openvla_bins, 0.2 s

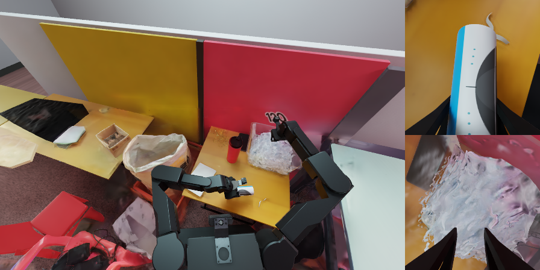R 445 27 995, -3 42 91, 99 -13 10, 35. L 192 312 891, 63 46 62, 10 74 -66, 46. Camera 942, -1 -66 -75

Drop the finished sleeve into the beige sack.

125 130 123 130 125 123 89 122 124 129 127 125 125 90
